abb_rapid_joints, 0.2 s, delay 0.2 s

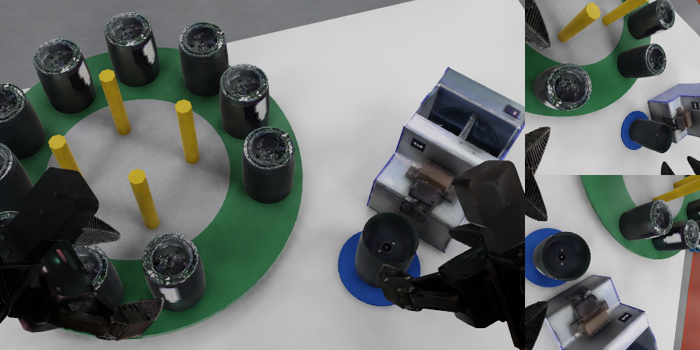R joints 5 -30 -8 -140 -66 83 -28, 401 -216 118, 62 21 -76, 31 -95 0, 87. L joints -27 48 -31 -130 28 68 -35, 423 95 137, 28 -59 -76, -90 -43 0, 88. Camera 122 13 838, 49 -9 -87, -17 -98 0
T_ROB_R: MoveAbsJ [5.0,-29.9,-8.2,-139.5,-65.9,83.4,-28.4], vmax, fine, tool0;
T_ROB_R: g_MoveTo 87.4;
T_ROB_L: MoveAbsJ [-26.6,48.0,-30.8,-129.5,27.7,67.8,-35.0], vmax, fine, tool0;
T_ROB_L: g_MoveTo 87.6;

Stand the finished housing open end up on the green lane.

T_ROB_R: MoveAbsJ [4.7,-31.5,-5.9,-138.0,-65.6,80.9,-28.9], vmax, fine, tool0;
T_ROB_R: g_MoveTo 87.0;
T_ROB_L: MoveAbsJ [-28.1,47.3,-32.9,-127.9,26.8,67.4,-35.5], vmax, fine, tool0;
T_ROB_L: g_MoveTo 87.1;
